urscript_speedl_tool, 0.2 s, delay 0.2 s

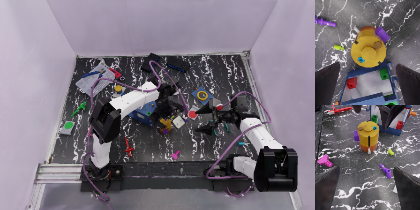R 175 815 385, -97 21 12, 12 1 99, 85. L 25 845 408, 27 92 -27, -73 1 -68, 86. Camera 962, -1 87 50, 100 1 0

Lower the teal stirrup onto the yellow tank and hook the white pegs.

speedl(in_tool([-0.018, 0.032, -0.014, -0.11, -0.37, 0.44]), a=5) # right
rq_move(2) # right
speedl(in_tool([-0.069, 0.024, -0.106, 0.25, -0.01, -0.48]), a=5) # left
rq_move(0) # left
